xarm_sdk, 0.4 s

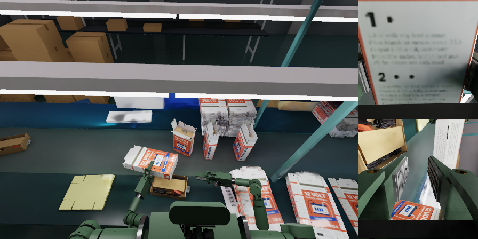R 400 -79 253, 27 90 -35, 15 32 94, 26. L 474 224 257, 96 -28 -6, 9 9 99, 68. Camera -75 57 1292, 69 0 -72, 1 -100 1
right.set_servo_cartesian([400.4, -78.9, 253.1, 110.5, -2.5, 162.1])
right.set_gripper_position(264)
left.set_servo_cartesian([473.7, 224.4, 256.7, 93.3, 6.4, 74.3])
left.set_gripper_position(676)

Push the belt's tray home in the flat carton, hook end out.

right.set_servo_cartesian([394.1, -67.3, 236.8, 120.1, -1.5, 163.3])
right.set_gripper_position(517)
left.set_servo_cartesian([473.9, 265.0, 251.5, 95.1, -21.4, 73.6])
left.set_gripper_position(567)
